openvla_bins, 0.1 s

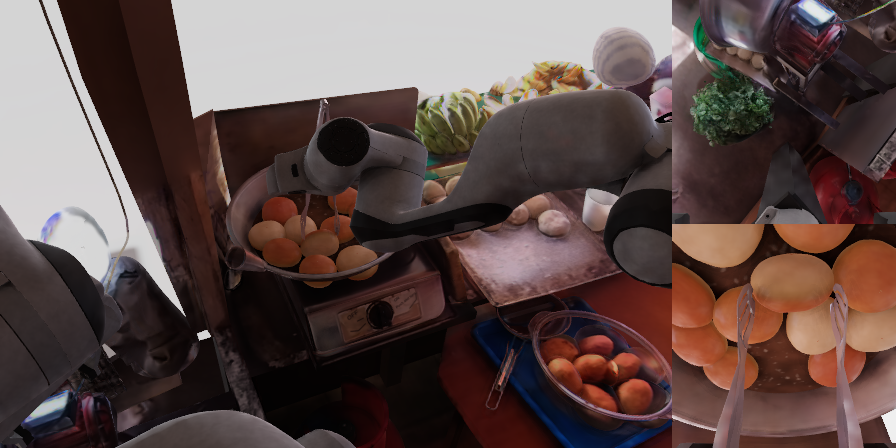R -28 -74 1073, -14 13 98, -98 14 -16, 57. L -307 195 640, 1 74 68, 50 -59 64, 78. Camera 983, 0 -74 -67

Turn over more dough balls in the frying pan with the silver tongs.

128 130 130 128 128 128 184 128 128 128 128 128 128 255
